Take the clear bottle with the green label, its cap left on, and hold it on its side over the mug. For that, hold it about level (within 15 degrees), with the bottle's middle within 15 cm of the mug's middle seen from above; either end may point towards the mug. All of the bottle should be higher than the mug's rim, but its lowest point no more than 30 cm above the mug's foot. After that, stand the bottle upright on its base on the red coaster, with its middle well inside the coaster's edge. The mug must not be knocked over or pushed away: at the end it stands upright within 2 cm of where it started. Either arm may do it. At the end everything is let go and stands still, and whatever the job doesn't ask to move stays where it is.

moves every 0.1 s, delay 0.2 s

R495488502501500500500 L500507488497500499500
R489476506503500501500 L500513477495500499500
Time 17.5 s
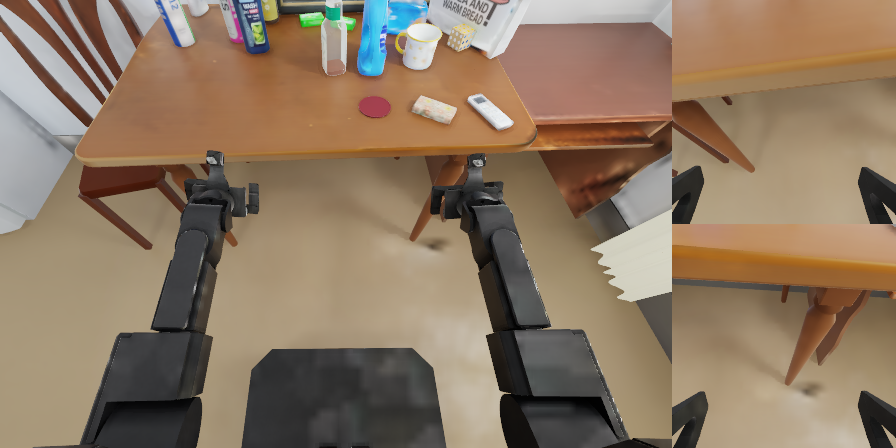C560 R573631349508555583599487500099e580607232 L438629349491552585599514501099e432607230

R484463509505500501500 L500519467494500498500
R480459511506500501500 L498520465493499498500
R478456514507500502500 L495516468494499498500
R485469511506500501500 L495507482497499498500
R485470510506500501500 L494508481497499499500
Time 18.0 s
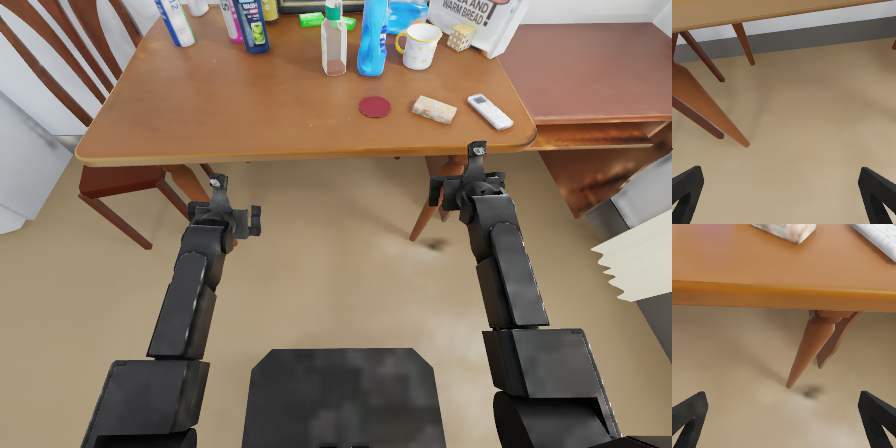C560 R569622350508553584599487498099e578608233 L440637336494561579599511499099e432608221

R483469510504500501500 L495511475496499499500
R478459514507500502500 L495517466493499499500
R484467512507499502500 L495513476495499499500
R482473510505499502500 L494508481497499500500
R480473510505500501500 L494509478496499499500
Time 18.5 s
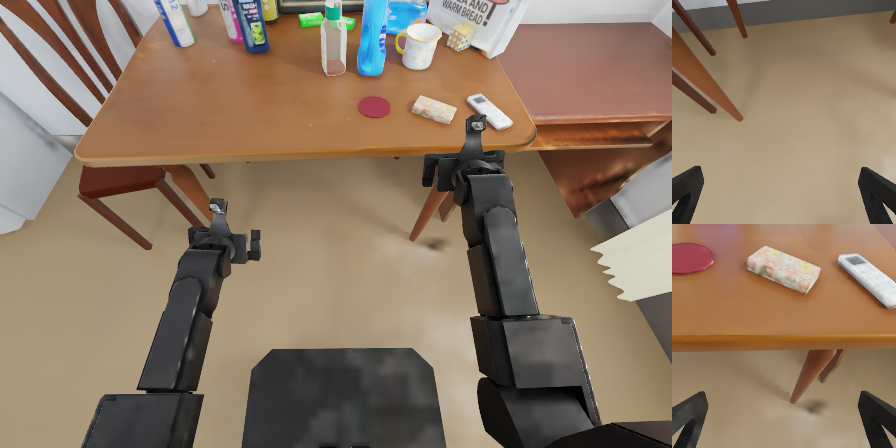C560 R563609354508547588599489497099e574608238 L440645323496569572600508498099e432607211

R472463515508500502500 L495516468494499499500
R479471511506500502500 L495513476495499500500
R478483512506500502500 L495510479496499499500
R473490515508500502500e487498513 L495509479496499499500
R462492518508499503500e483497517 L494516468493499499500
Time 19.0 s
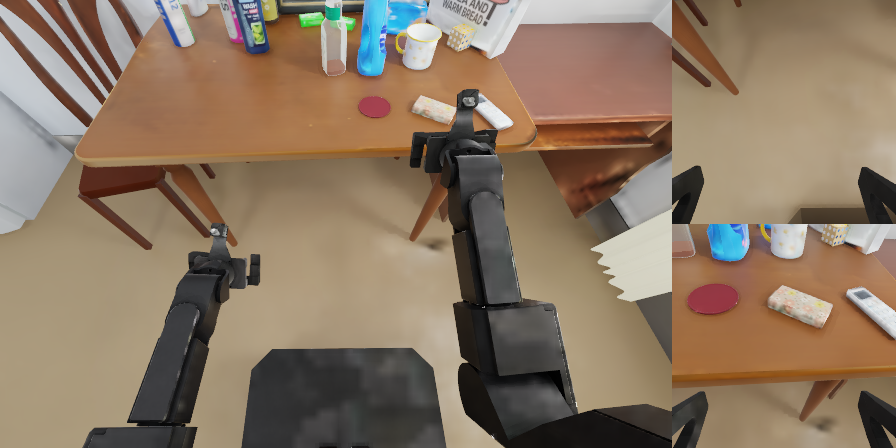C560 R555599357508541591599491495099e568608243 L440652312497575566600506498099e432605203

R473498513503499501500 L495513476495499500500
R474504513503500502500 L494511479496498500500
R471505516507501502500 L495512477495498500500
R463509518505499502500e487495517 L495516470494499500500
R472509513502498502500e498495516 L497513476495499499500
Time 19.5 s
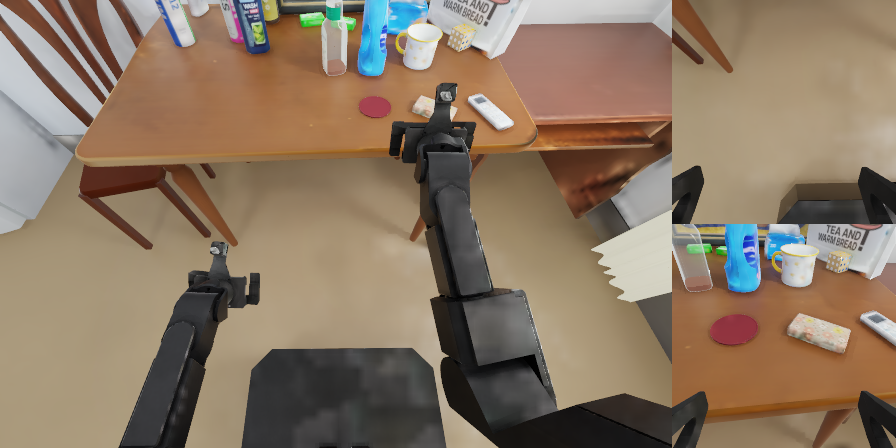C560 R544596363509529595600495492099e562607247 L440658301498581559600504497099e432604196

R479505512503498500500 L496510483496498499500
R486505511504501500500 L495508487497498500500
R483507510502500501500 L496509485497499500500
R481505509501499501500e501495514 L497510483497499500500
R485501508502499501500e506494515 L496509486497499500500
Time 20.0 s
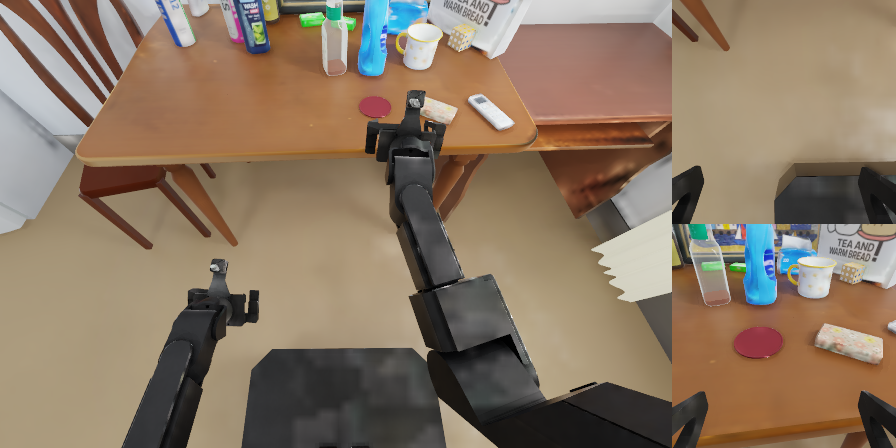C560 R534599368508522597600498492099e558606252 L440663291498585553600503498099e432602191

R488500508503498498500 L497506491
R494503506 L497505493498499499500
R494504506500500500500 L496505491
R493500507502500501500e504494513 L495506491498498500500
R492499507e505494515 L494506490
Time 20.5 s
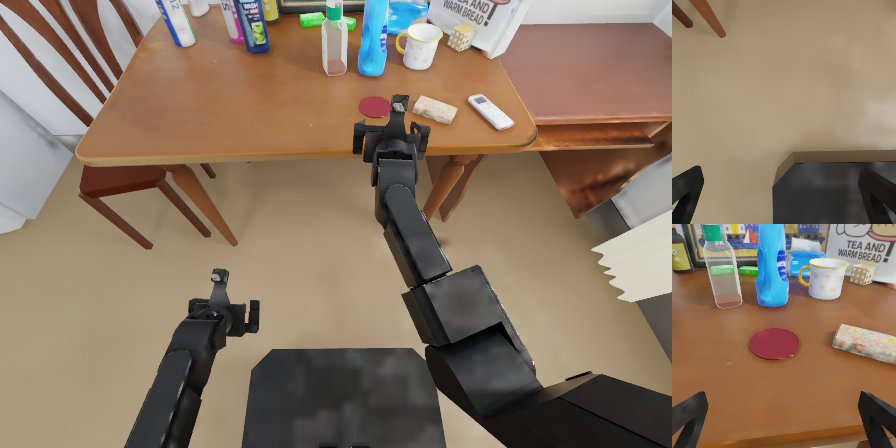C560 R528601370507519598600499493099e557605255 L441666286499587550600502498099e432601189

R491498506501499498500 L496504494
R499500504 L496502496
R499500503 L496502498
R498498503 L496501499
R498498503 L496501499
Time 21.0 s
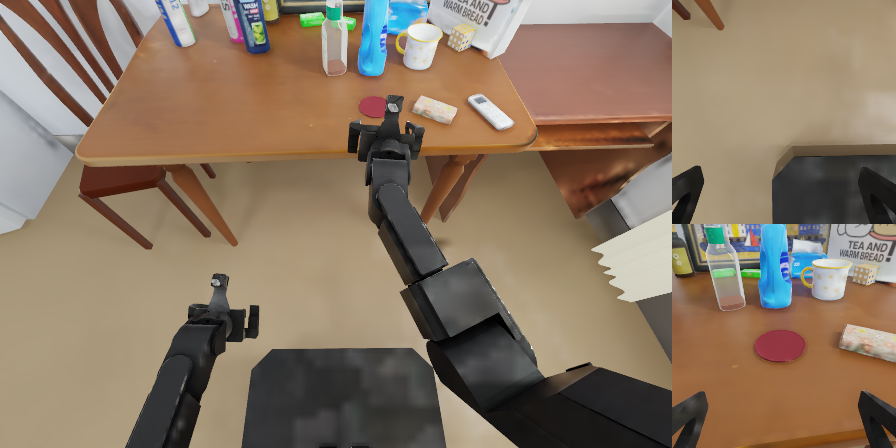C560 R526601371507518598600501492099e558604258 L441668284499588548600502498099e432600187

R498498503 L496501499
R499499502 L498501499
hold
hold
hold
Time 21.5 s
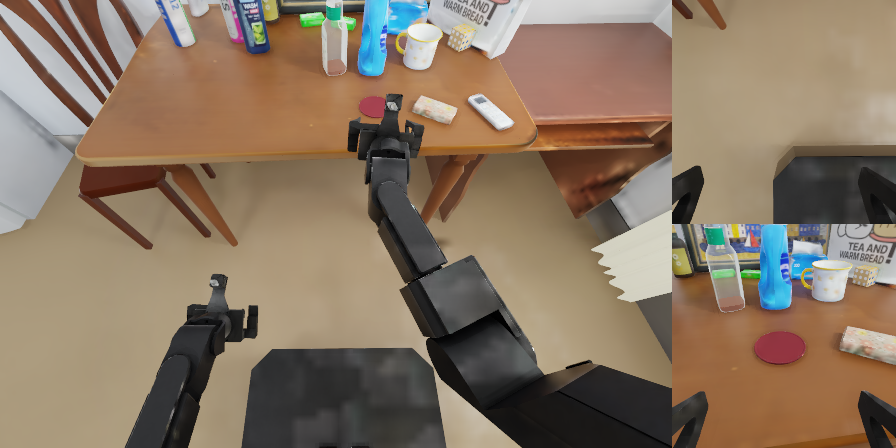C560 R526601371508518598600500492099e558604259 L440668284499588548600502499099e432600188

hold
B504502500
B509504500
B513506500
B517508500
B518509500
B519509500
B519509500
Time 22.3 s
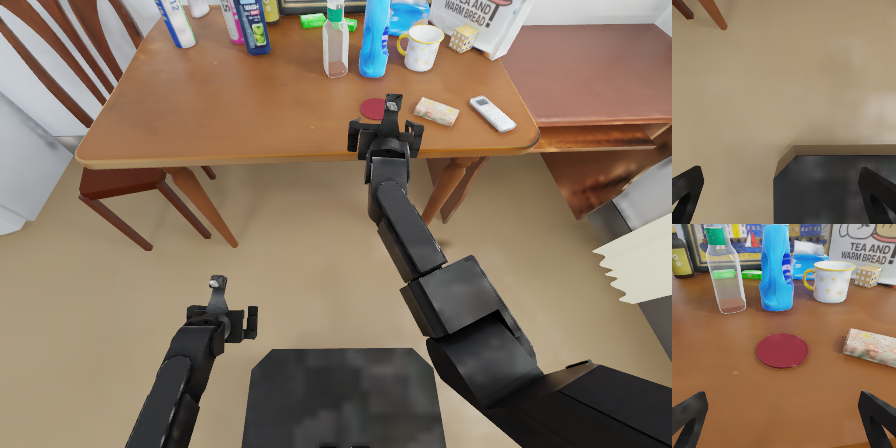C560 R526598373508518598600500492099e557601260 L439665285499588548600502499099e431597189

B519509500
B519509500
B518509500
B518509500
B518509500
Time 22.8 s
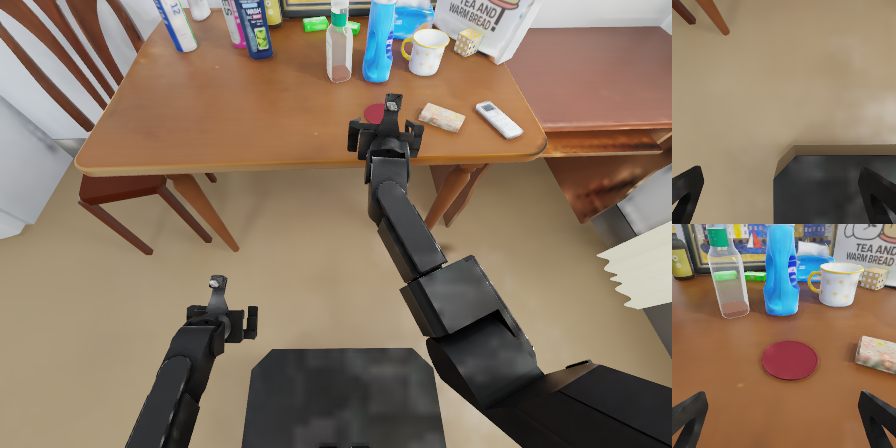C561 R528601369508518598600500492099e559603256 L441668282499588548600502499099e433600185

B518509500
B519509500
B519510500
B519510500
B519510500
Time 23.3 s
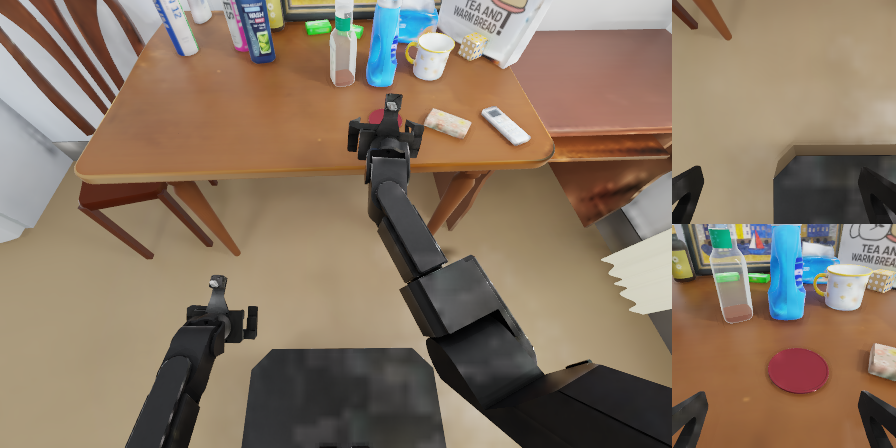C561 R522596375508518598600500492099e554598262 L436663287499588548600502499099e428595190

B518509500
B518509500
B518509500
B518509500
B519509500
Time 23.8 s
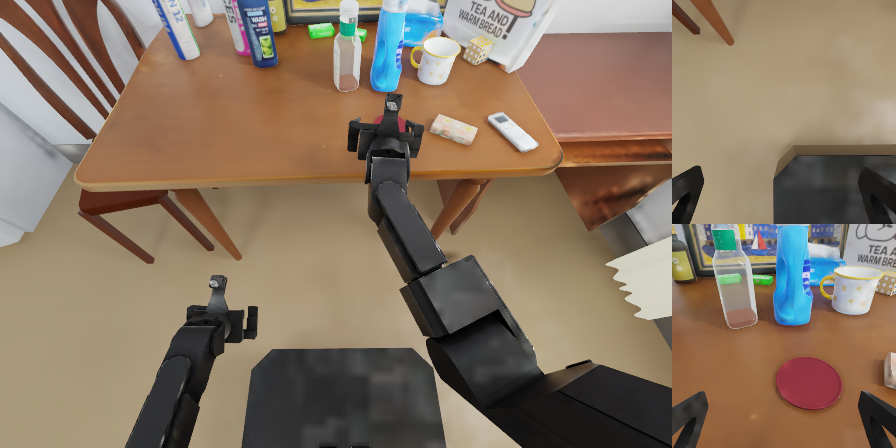C561 R526596370507518598600500492099e558599257 L439663282498588548600502499099e432595186

B519509500
B519509500
B519509500
B519509500
B518509500
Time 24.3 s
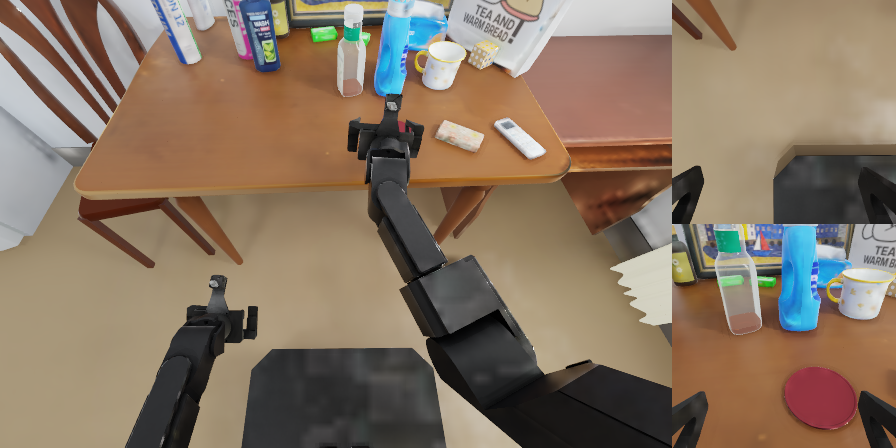C560 R525599373508518598600500492099e557601260 L439666285499588548600502499099e431598189

B518510500
B518510500
B519510500
B519509500
B519509500
